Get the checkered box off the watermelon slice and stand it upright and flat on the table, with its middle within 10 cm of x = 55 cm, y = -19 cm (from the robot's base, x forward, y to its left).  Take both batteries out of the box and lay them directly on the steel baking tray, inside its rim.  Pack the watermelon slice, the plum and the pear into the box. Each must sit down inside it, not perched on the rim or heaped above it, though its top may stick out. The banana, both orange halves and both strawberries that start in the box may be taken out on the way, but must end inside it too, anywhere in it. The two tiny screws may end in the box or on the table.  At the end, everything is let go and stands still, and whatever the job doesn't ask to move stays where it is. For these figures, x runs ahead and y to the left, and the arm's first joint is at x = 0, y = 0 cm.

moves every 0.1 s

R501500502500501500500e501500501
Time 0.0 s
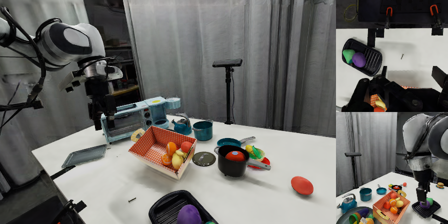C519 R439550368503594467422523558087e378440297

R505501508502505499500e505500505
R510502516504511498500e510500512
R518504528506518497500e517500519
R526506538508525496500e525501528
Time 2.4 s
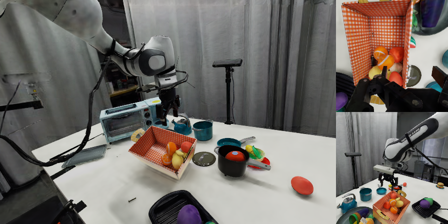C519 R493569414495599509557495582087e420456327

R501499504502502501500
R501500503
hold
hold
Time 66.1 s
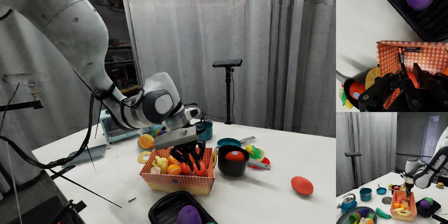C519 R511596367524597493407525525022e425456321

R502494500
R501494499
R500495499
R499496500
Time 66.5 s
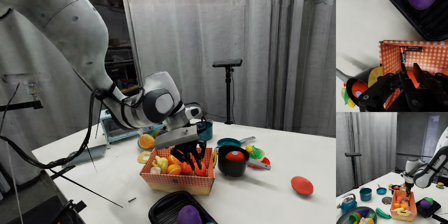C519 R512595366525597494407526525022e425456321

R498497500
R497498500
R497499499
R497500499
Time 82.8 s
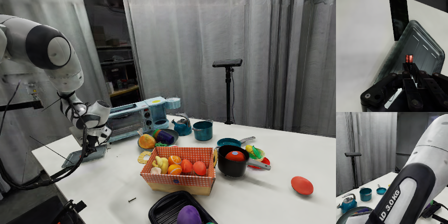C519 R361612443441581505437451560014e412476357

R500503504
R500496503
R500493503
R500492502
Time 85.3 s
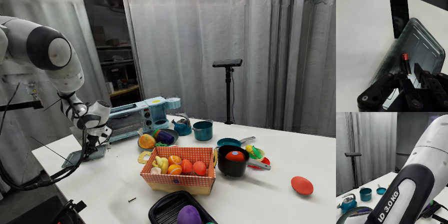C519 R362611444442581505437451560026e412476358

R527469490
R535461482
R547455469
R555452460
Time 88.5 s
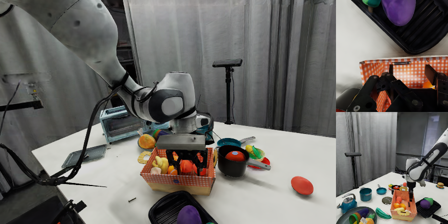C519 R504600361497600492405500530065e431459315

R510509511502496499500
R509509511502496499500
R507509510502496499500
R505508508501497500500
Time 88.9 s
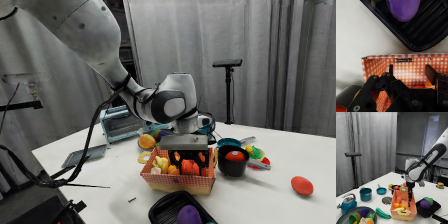C519 R506601363498600493404500528065e432460316

R502505505
R501502503
hold
R499497500
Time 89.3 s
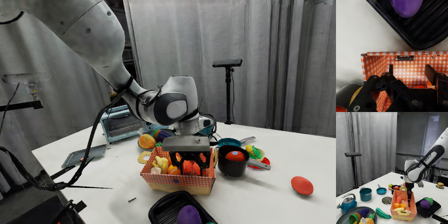C519 R506602364498600493404500526065e434461316

R499497499
R498498499
R498498498
R498498498
R498498498
R498498498
R498498498
R498498498
R498498498
R498498498
R498498498
R498499498
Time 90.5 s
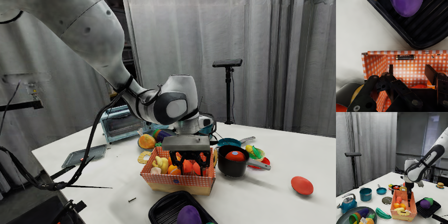C519 R507602364498600494404500526065e433461316

R498499498
R498500499
hold
hold
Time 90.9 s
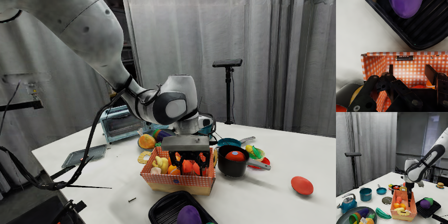C519 R506602364498600493404500526065e433461316

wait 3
R500507498500499500500
R500513497
R500522497
R502530499
R505536502
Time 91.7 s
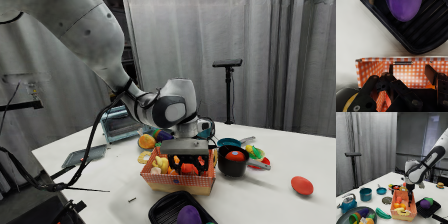C519 R504605363497600492403499525065e434462316

R507540504
R508537504
R510532504
R511524504
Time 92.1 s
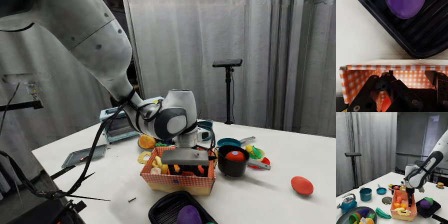C519 R503613363496600493403498524065e438465317

R511519503
R511514502
R510511501
R510510502
R510509502
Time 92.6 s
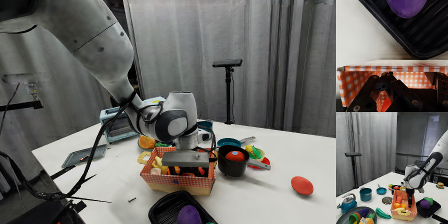C519 R503614363496600494403498524065e439466317

R510509502500500498460
R510509502500500498460
R509510501500500498460
R505512501500501499460
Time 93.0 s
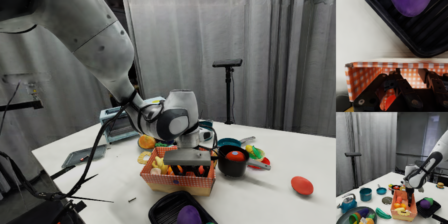C519 R505613363498600494403499524037e439466317

R502513501500501499460
R501514501500501499468
R500514500500501500478
R500514500500501500488
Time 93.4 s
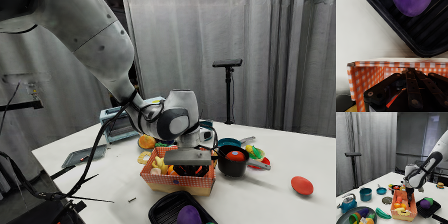C519 R506613363498600494403500524001e439466317

R500514501
R500513501
R500513501
R500513501
R500513501
R500513501
R500513501
R500513501
R500513501
R500513501
R500513501
R500513501
R500513501
R500513501
R500513501
R500513501
R500504501
R500495502
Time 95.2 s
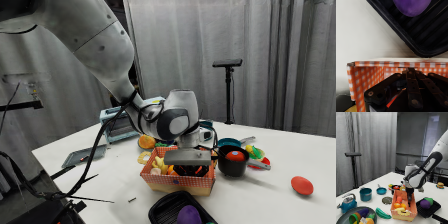C519 R506613363498600494403500524000e439466317

R500491504500501500540
R500486505500501500540
R500485505500501500540
R500484505500501500540
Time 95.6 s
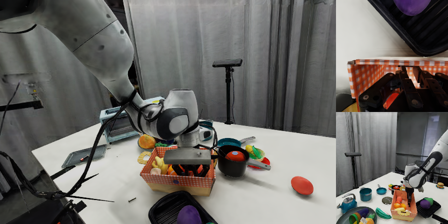C519 R506612363499600494403500524027e438466317

R500485505500501500540
R500486505500501500532
R499487504500501500523
R499488503500501501513
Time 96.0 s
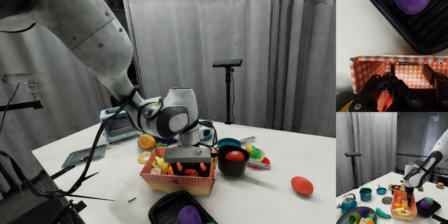C519 R506611364499600494403501524062e438465317

R499489503
R499490503
R500493503
R500496502
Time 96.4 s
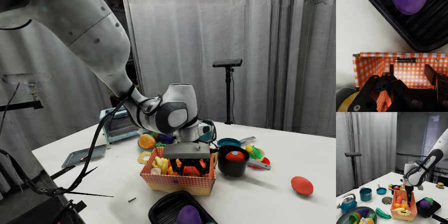C519 R506608364499600493403500524064e436464317

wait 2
R501502500
R501502500
R501502500
R501502500
R501502500
R501502500
R501502500
R501502500
R501502500
R501502500
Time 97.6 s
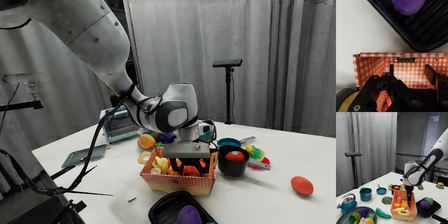C519 R506608364498600494403500525064e436464317

R501502501
hold
hold
hold
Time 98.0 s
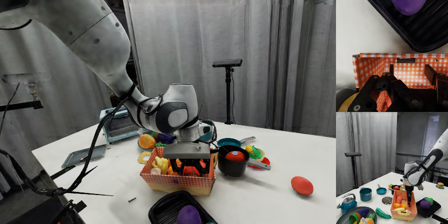C519 R506608364498600494403500525064e437464317

hold
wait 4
R499506499
R499512498
R499517497
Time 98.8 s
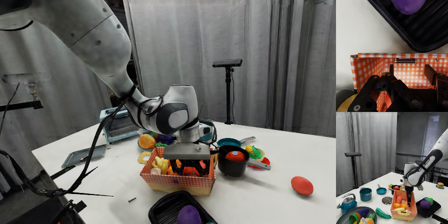C519 R506609364498600494403499525064e437465317

R501521497
R503520497
R504518497
R505513496
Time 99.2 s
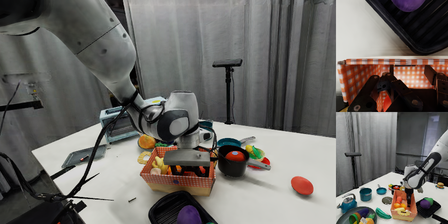C519 R505614365496600495403498525064e440467318

R504512495
R504509494499500497500
R505505494499500497500
R505502494498500497500
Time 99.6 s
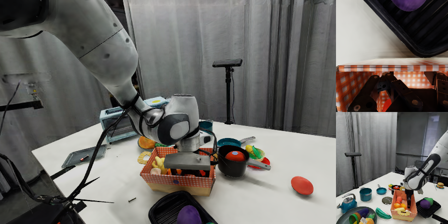C519 R504617364496600495403497525064e441468318

R505501494498500497500
R505501494498500497500
R505501494498500497500
R505501494498500497500
R504501495498500497500
R501501498
hold
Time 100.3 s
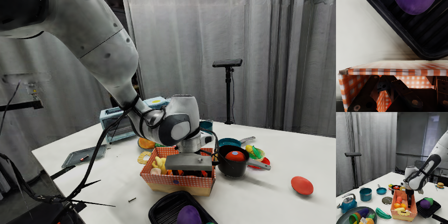C519 R506617363498600494403500525064e441469318

R498501501
R498500501
R498500501
R498500501501500500460
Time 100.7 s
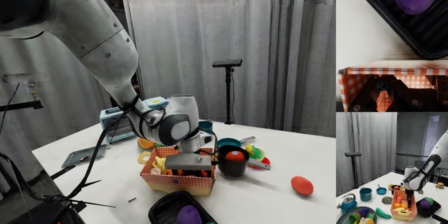C519 R506617363499600493403500525063e440469319

R498499501501500500460
R497500501501500500460
R493502502500499501460
R493502502500499501460
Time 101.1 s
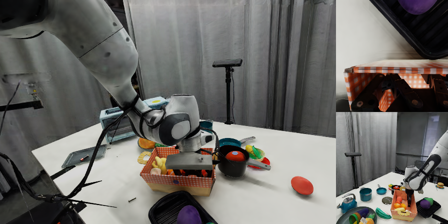C519 R507616363500600493403501525050e440468319

R493502501500500501460
R493502501500500502460
R493502501
R493502501
R493502501
R493492503
R493483505
R493473506
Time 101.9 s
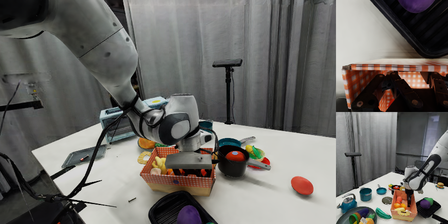C519 R507616364500600494403501525050e440468319

R494464505
R495448502
R494437500
R491421499
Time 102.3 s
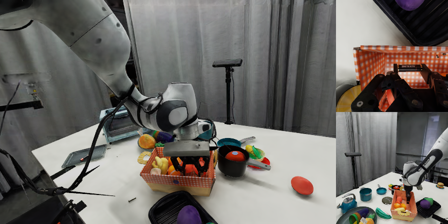C519 R507606366500600493403502525050e435463318

R488410498
R469415507500510504490
R450426517498519507490
R429453529497530510490
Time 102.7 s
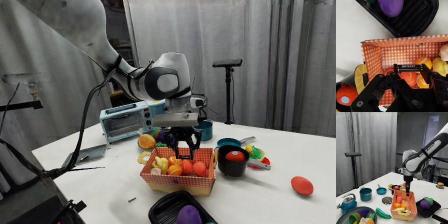C519 R500584371496600492407499536050e424454315

R416475538496538512490
R411491543495543513490
R411497544495545514490
R414497544495546514490
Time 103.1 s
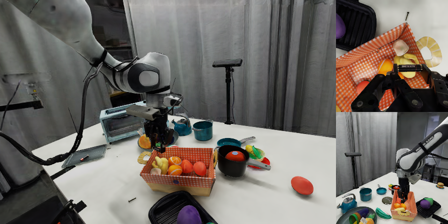C519 R474583385481598492430492571050e417451319

R415496545495547514490
R416495545494547514490
R416494546494547514490
R416494546494546514490
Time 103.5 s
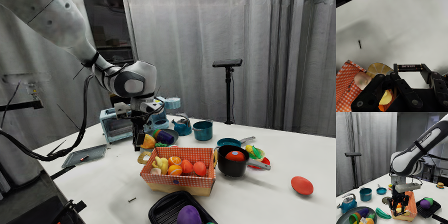C519 R452584398467594498466490593050e415451322

R417495547495546514490
R419498548496542512490
R421501548496537510490
R424505548497529508490
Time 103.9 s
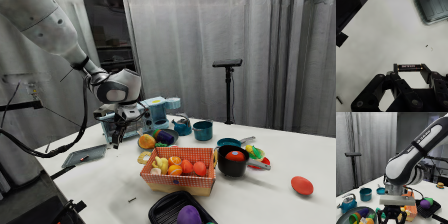C519 R423586414456589510512495599050e410451327

R426508549498523506490
R429513550499515504490
R430517552500510504490
R433521552501506503490
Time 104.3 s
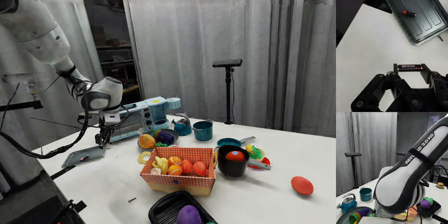C519 R404591425457589513525498597050e408453333

R436523554501505504490
R442526552502504504490
R448529550501503504490
R457531545501502503490
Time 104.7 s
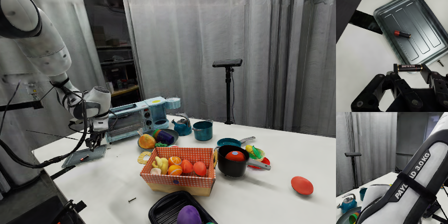C519 R381600439456588515527498596050e408461345

R464532542
R477531534
R487529527
R496526520
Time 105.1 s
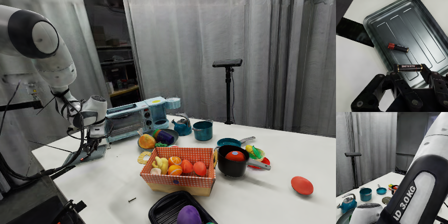C519 R372610445455588515528498596050e408470354

R502524516
R504515513
R504507512
R504500511
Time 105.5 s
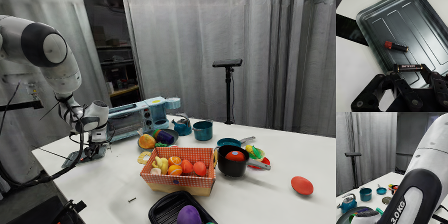C519 R372616447454588515529498596050e409475358

R504497510
R504496509
R503497507
R502499504
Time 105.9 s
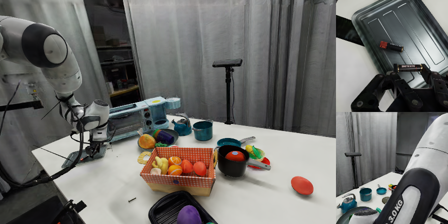C519 R373615449455588517529497596050e409475358

hold
hold
hold
R499500498
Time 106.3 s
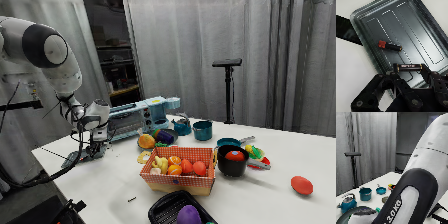C519 R373615449455588516529497596050e409476358

hold
hold
hold
hold
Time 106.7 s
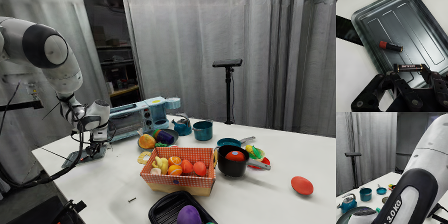C519 R373615449454588516529497596050e409476358

R500499500500500500514
R500498500500500500512
R500498500500500500512
R500498500500500500506
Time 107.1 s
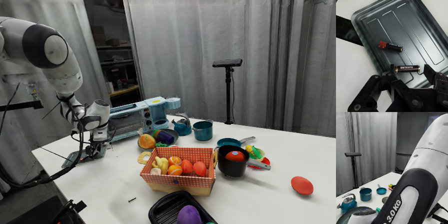C519 R373615449454588516529497596062e409475358

R507487496
R513477493
R525463485
R534453476
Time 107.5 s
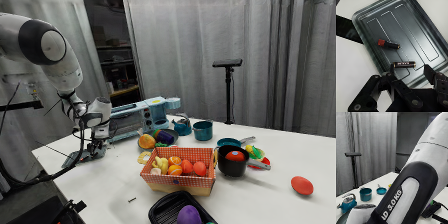C519 R377610449454587516529498596062e410472355

R546446461
R553443449
R562448439
R567454434
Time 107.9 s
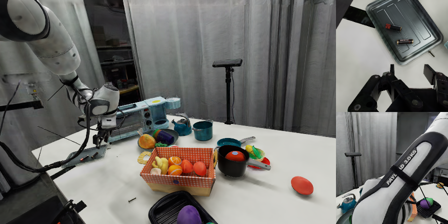C519 R395596439455588515529499596062e412461342

R569460431502496499500
R567465431503494499500
R565469428505484496526
R564472426507476494526
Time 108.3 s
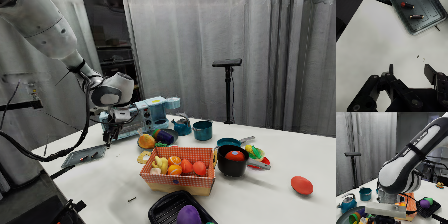C519 R418587420455588512521497598069e411452328

R561476424508465491523
R558479423509457489513
R554482425510452487500
R551484427511450487500
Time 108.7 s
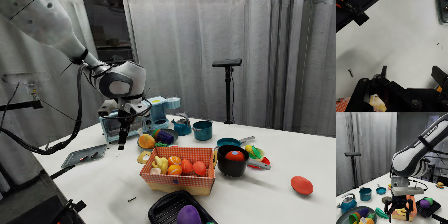C519 R438581399461592502480489597088e408448320

R549485428511449487500
R548485428511448487500
R549485428511448487500
R549485428510447487500
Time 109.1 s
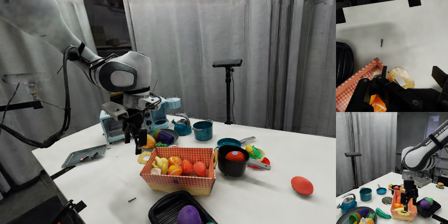C519 R455577378473596495434486574087e403444313

R550485429511447486500
R551486431511447485500
R553489430512447485500
R554492429511447485500
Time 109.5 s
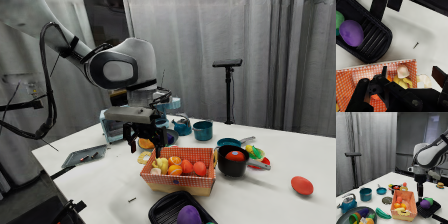C519 R472573358488599495405490531087e397442307

R555508432509455487500
R555522435507464489500
R549537446505476492500
R545547457503484495500
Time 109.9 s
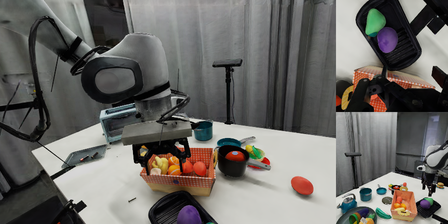C519 R487576339498600499400498501087e398442304

R536546471502490497500
R530540482502493498500
R523526493502495498500
R517514499502496498500
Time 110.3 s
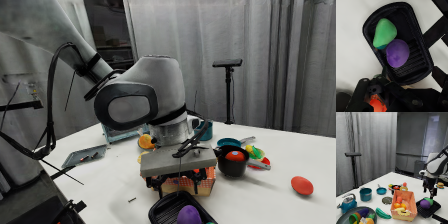C519 R495588330498600499400498496087e411445304

R512506502502496498500
R509502503501496497500
R507502502501496497500
R506502502501496498500
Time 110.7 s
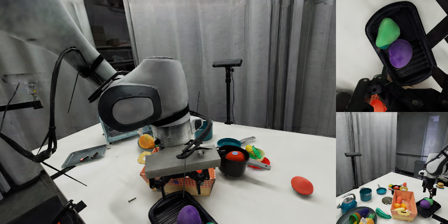C519 R496588330499600499400499494087e412446304

R504503502501497498500
R503503501
R502502501
hold
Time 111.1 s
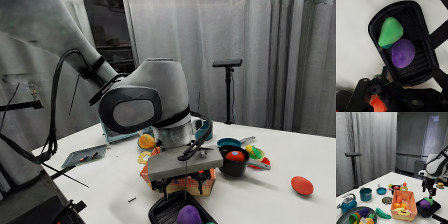C519 R497589331500600500400500492087e413446304

hold
hold
hold
hold
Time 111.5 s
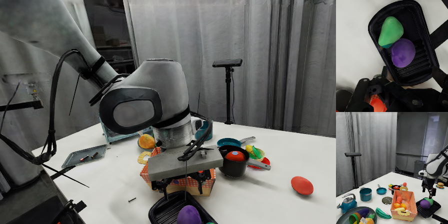C519 R497589331500600500400500492087e413446304

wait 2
R501511498
R502523496500499500500
R503537495
R502548495
R502549496
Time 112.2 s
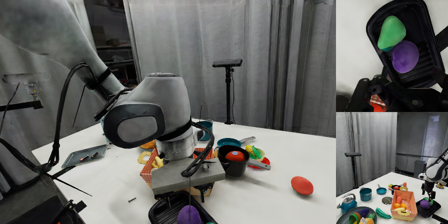C519 R498596330501600501400501491087e419449305

R502546497
R503536497
R505528497
R505518497
